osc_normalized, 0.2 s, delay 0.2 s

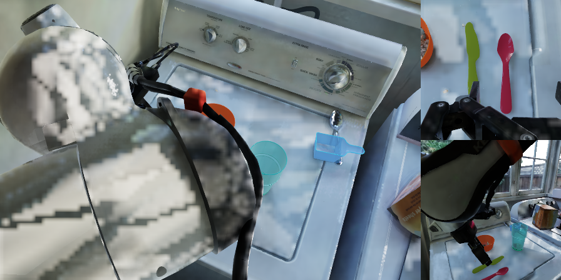R 334 339 129, 4 -47 -88, -100 -8 0, 88. Camera 34 9 839, 48 25 -84, 52 -86 3

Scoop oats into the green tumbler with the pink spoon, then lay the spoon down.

done
